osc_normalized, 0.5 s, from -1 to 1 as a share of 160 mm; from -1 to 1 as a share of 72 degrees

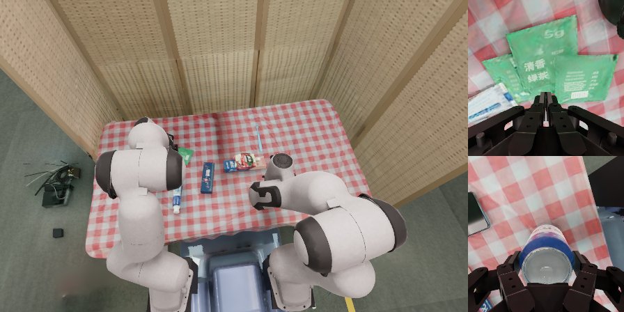R 312 -189 99, 0 1 -100, -96 28 1, 64. L 519 257 55, -4 -26 -96, 95 -32 5, 1. Camera -96 -2 1202, 49 -3 -87, -4 -100 1

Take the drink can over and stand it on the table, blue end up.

[0.001, 0.000, -0.002, 0.000, 0.000, 0.002, 0.44, 0.004, -0.001, -0.007, 0.001, -0.001, -0.002, 1.00]
